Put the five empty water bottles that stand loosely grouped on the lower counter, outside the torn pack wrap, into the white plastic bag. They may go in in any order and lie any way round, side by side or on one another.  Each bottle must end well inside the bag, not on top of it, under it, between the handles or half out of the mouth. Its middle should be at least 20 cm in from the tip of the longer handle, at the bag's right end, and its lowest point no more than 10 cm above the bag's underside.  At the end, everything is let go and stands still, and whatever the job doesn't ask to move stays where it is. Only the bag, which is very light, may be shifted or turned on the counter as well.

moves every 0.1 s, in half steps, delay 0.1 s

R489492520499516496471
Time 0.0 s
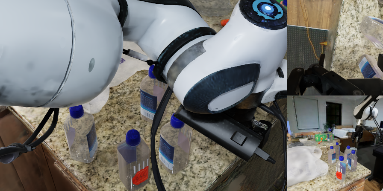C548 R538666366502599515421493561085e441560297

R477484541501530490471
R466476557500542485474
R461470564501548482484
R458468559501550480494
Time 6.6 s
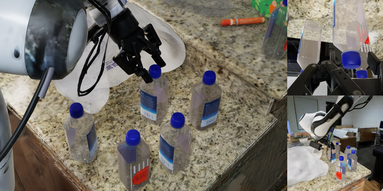C548 R507673419557573464553501585056e455569336

R501492498
R501494498
hold
hold
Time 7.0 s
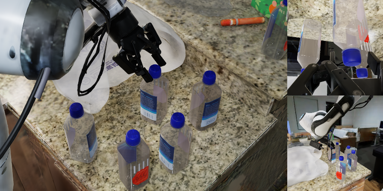C548 R507672418558573464553500585056e454568335

hold
hold
R499502502500500500460
R499502502500500500460
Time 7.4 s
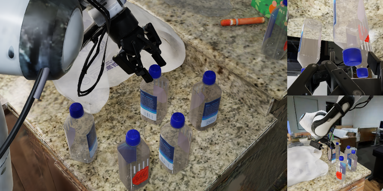C548 R507672418558573464553500585054e454568335

R499502502500500500460
R499502502500500500460
R499502502500500500466
R499502502500500500469
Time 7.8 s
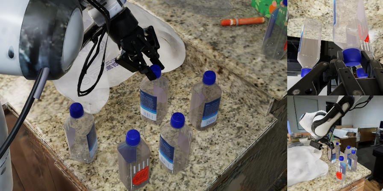C548 R507672418558573464552500585031e454568335

R499502502500500500469
R499502502500500500469
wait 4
R501486511510504511490
R503468519519506523490
R505460528526510534490
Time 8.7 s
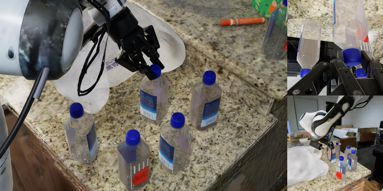C548 R507672419557574465553499585031e454568335

R506454531531510541490
R507464529531510541490
R505476528531508541490
R501494529531508541490
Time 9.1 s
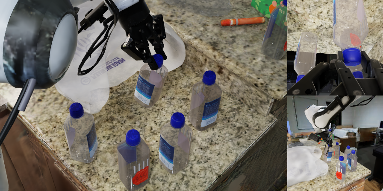C548 R508668424542587475558495581031e454566331

R498504531531508541490
R496510530531506539490
R495512526528506534490
R493512519523504529490
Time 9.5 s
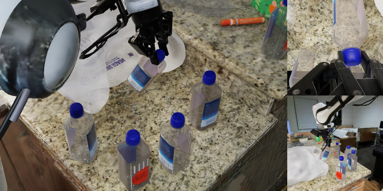C548 R509669429524596488563494577031e455566329

R490512514518502525490
R489512512517500523490
R489512512517500523490
R491512512515500521490
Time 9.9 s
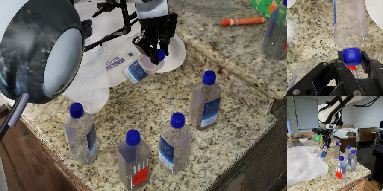C548 R509672432513599498566493575031e456566328

R493510511514500518490
R494506509511500515490
R494504507508500510490
R493500502504498507490
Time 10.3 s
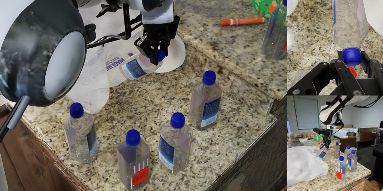C548 R508673433507600503567493574031e457566328

R493500502502498507490
R493498502502498507490
R493498502502498507490
R496498501503498505490
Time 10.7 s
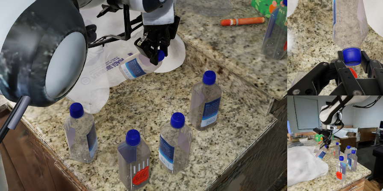C548 R508673433506600504567493574031e457566328

hold
hold
hold
R496498501
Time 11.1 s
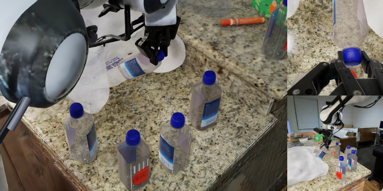C548 R508673433504600505567494574031e457566328

hold
hold
hold
hold
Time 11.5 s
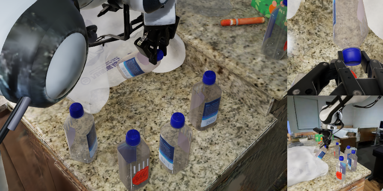C548 R508673433504600505567494574031e457566328

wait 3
R497512512512504511490
R493524525523506524490
R495540534531506533490
R498552541534506536490
R491566549535506538490
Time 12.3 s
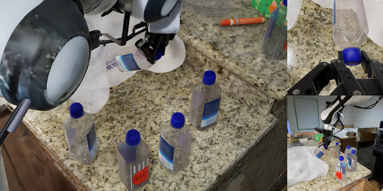C548 R506675436493598517570493571031e459567327

R481572557537506541490
R466574566535504538490
R455572569536504536490
R457558561528502528490
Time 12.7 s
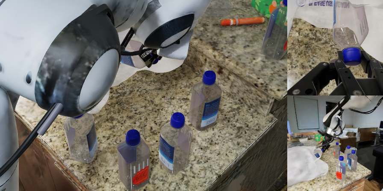C548 R504685443475590535574494567031e467570329

R453556560526502526490
R451556562524502525490
R451554560524502525490
R454558566523500524490
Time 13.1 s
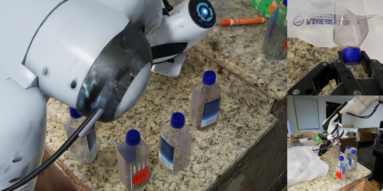C548 R497692450465581548576495564031e475575332

R459556572523500523490
R463550577523500523490
R477536566518500517490
R485526566515500514490
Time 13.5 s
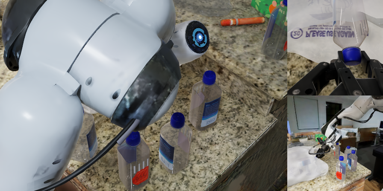C548 R490700456459573555577496564031e484582335

R490516563512500511490
R490510563510500511490
R489510559510500509490
R488512555508498508490
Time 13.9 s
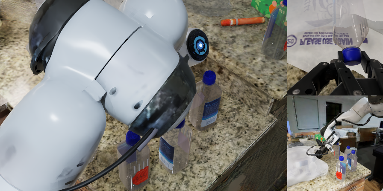C548 R489703462456568558577496563031e489587338

R489514549507498506490
R490514547507498506490
R491514543505498505490
R491514543505500505490
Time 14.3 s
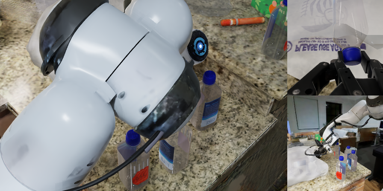C548 R488703466454566560577496564031e491590339

R492514539505500505490
R493512533
R495512528
R496510524
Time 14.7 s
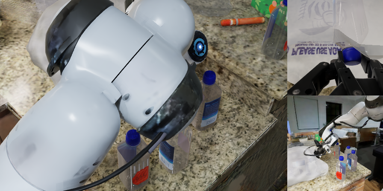C548 R487704468453564560577497564031e492592341

R494508523
R495508519
R496508514
R500506506
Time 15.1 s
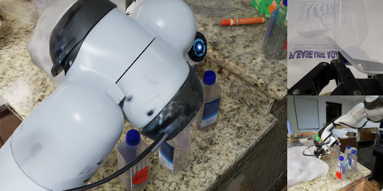C548 R487704470452563561577497564031e493594342

R504504501
R505502497
R503498497
R499498496
